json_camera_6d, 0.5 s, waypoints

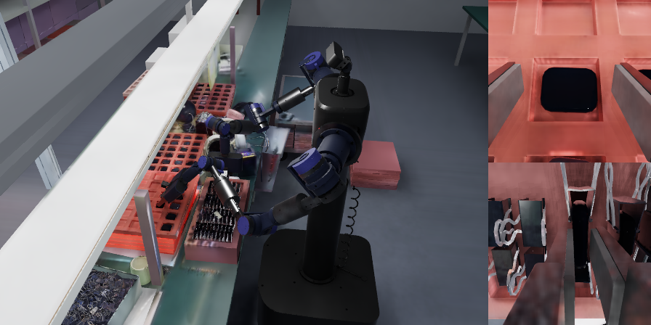R -88 103 2082, 0 82 57, -99 -8 10, 10. L -375 168 1945, -67 55 50, 14 -57 81, 53. Camera 1277, 0 -83 -56
{"right": {"position": [-0.088, 0.103, 2.082], "rotation": [-0.128, 0.562, -0.817, -0.992, -0.075, 0.104], "gripper": 0.010}, "left": {"position": [-0.375, 0.168, 1.945], "rotation": [-0.728, -0.615, -0.302, 0.144, -0.569, 0.809], "gripper": 0.053}}

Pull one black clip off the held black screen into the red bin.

{"right": {"position": [-0.076, 0.040, 2.051], "rotation": [-0.119, 0.253, -0.960, -0.992, -0.073, 0.104], "gripper": 0.000}, "left": {"position": [-0.259, 0.096, 1.894], "rotation": [-0.523, -0.848, -0.079, 0.635, -0.450, 0.628], "gripper": 0.051}}
